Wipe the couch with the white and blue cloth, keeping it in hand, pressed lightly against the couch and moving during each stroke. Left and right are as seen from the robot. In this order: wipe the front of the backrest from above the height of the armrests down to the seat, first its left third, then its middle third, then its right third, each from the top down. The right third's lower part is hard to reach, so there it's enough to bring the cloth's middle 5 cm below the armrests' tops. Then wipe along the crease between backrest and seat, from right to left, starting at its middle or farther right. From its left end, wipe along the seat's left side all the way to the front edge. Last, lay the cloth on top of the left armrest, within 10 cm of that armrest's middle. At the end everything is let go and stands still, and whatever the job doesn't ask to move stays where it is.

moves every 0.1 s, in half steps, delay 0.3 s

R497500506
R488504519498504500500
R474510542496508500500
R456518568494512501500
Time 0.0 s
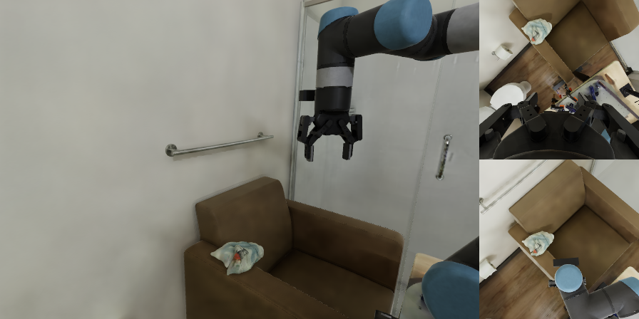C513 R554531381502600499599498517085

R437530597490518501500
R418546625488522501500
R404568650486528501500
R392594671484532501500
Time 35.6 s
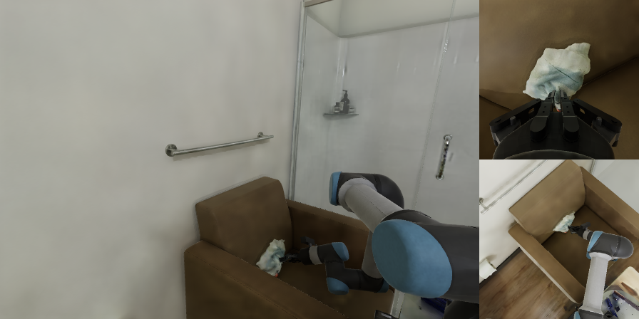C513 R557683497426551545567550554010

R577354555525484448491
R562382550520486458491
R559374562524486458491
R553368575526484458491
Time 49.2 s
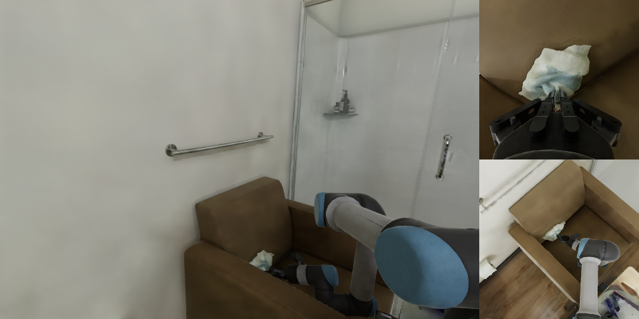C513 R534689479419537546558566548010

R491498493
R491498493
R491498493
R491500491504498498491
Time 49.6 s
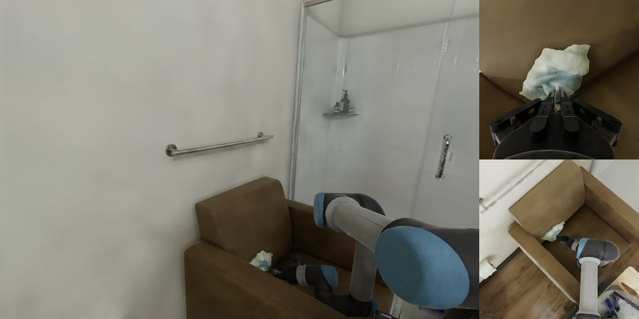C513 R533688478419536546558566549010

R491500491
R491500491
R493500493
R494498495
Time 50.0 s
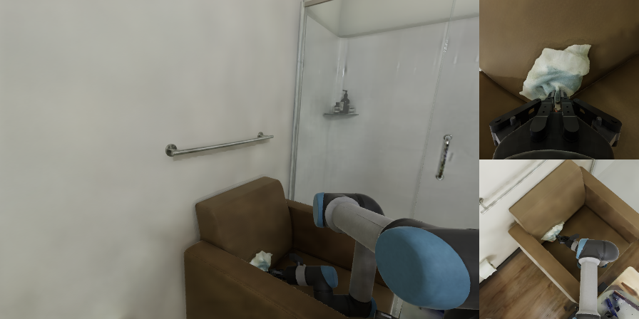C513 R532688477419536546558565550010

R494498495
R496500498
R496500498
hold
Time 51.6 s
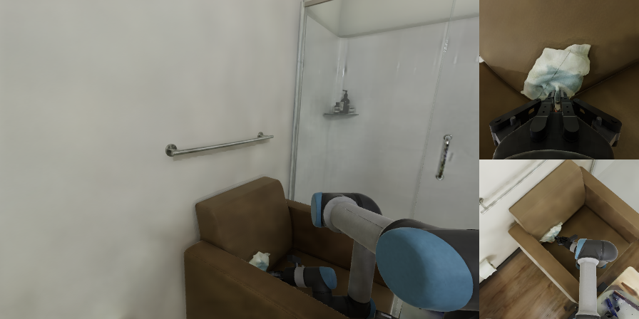C513 R530688475420537547559557557010

R506452499516476453491
R517444489498476452491
R528438482482476452491
R535440473470478455491
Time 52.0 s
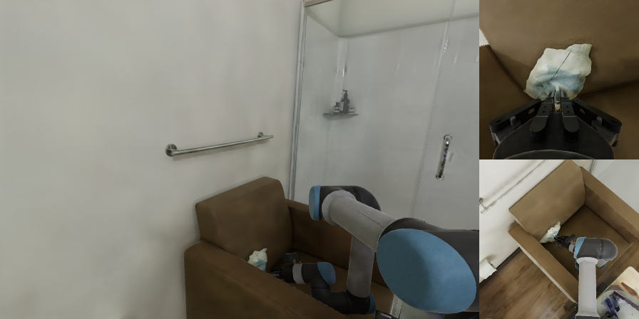C513 R530684474422542546561536570010

R541444468462482456491
R541454466456486456491
R541464466454490456491
R537474469454492456491
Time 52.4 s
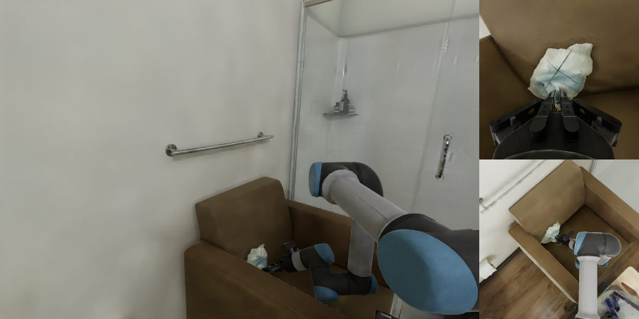C513 R532678472428559537561527574010

R533482473454494456491
R526490478454496454491
R520496482454498452491
R515504487456498450491
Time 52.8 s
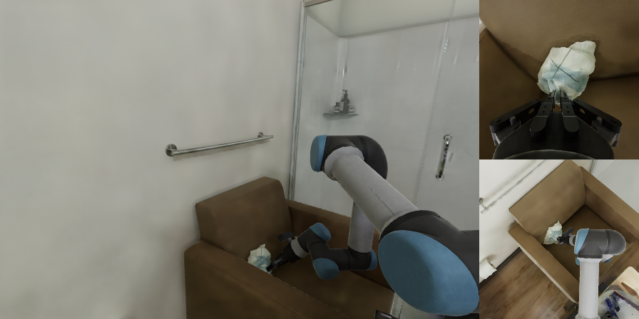C513 R537674469439577521563530572010

R511510493456500450491
R506518499459500448491
R504526502459500448491
R504532502464498455491
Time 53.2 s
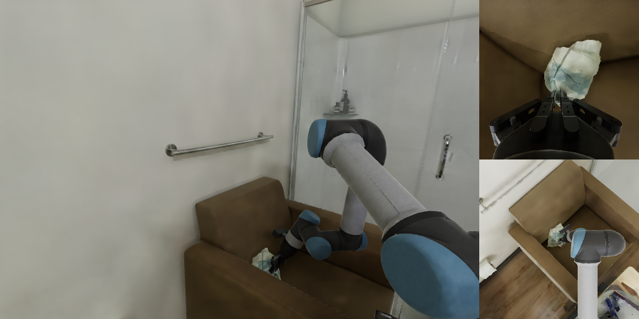C513 R539674466456590504568530567010

R504536502471498461491
R504540500475498468491
R504544498478498472491
R504534498484498480491
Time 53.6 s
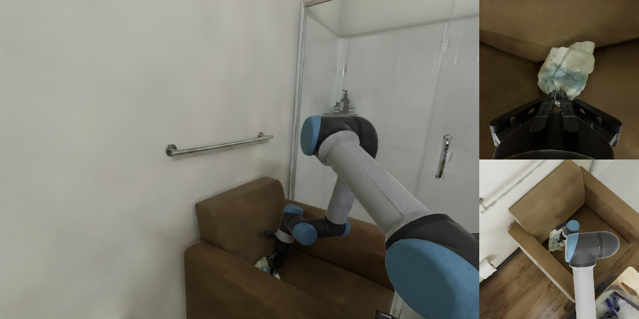C513 R540678465475596488573527562010

R507534495488496483491
R509534491489496485491
R513538487489494485491
R515542485487494485491
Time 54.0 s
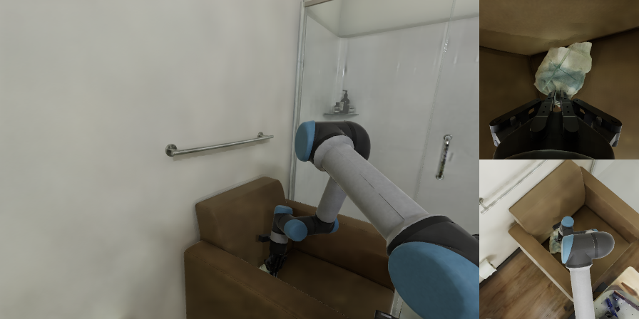C513 R540683465487597479576524561010

R513534487489494487491
R518528482489494487491
R522522478489492485491
R527520472487490485491
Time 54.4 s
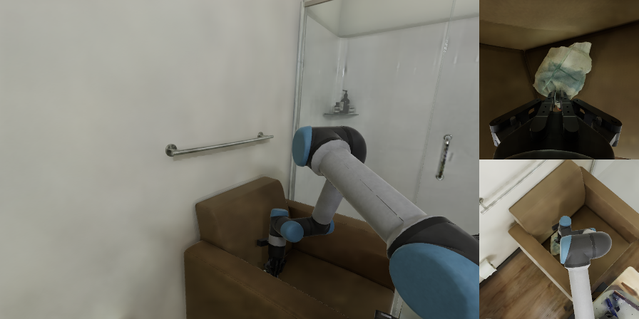C513 R541687464493596475576522562010

R531518469488490483491
R527514472489490487491
R529512470491490489491
R531508469491490491491
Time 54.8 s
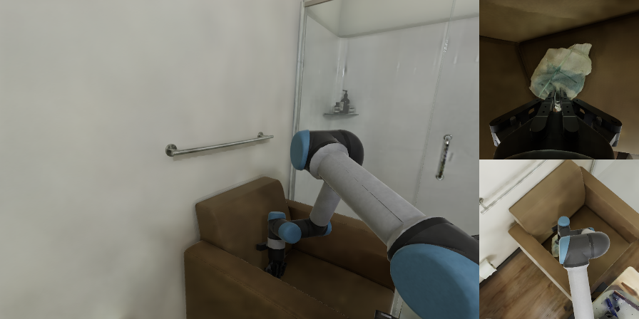C513 R544690462500596471575520563010

R533506465493490491491
R538506461493490493491
R538506459493490493491
R540504461493488493491
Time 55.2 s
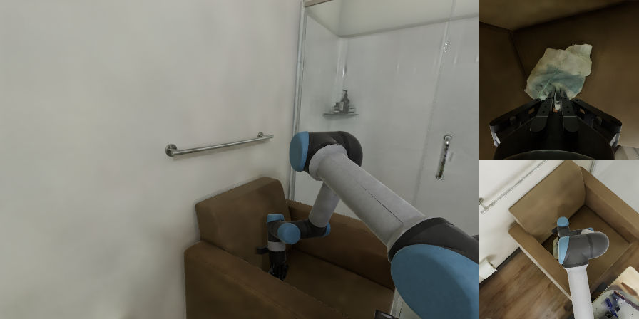C513 R547691459505594467573519566010

R539502463495488493491
R539500465496488496491
R541498466496490496491
R541496466498490498491
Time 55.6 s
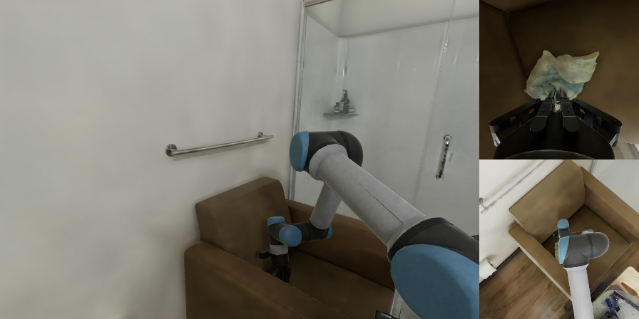C513 R550692454510593465570519569010

R541496466498490498491
R541496464498490498491
R541496464498490498491
R541496464498490498491
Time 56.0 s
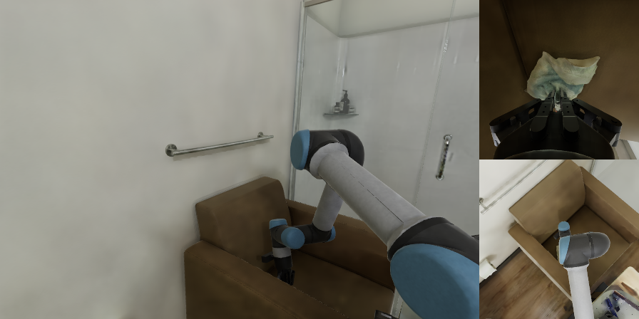C513 R554692450513593464567518572010

R535496469498490498491
R535496469498492500491
R537496469500492500491
R539496467500492500491
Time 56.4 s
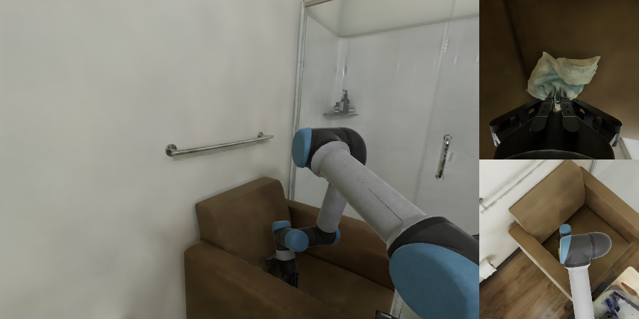C513 R559692446515592465564518575010

R541496468500492500491
R541496466500492500491
R541496466500492500491
R541496466500492500491
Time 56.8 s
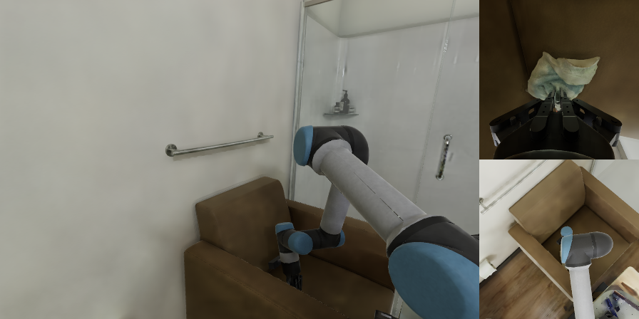C513 R562692442516592465561519577010

R537498469498494498491
R537498469498494498491
R537498469498496498491
R539496467496496498491
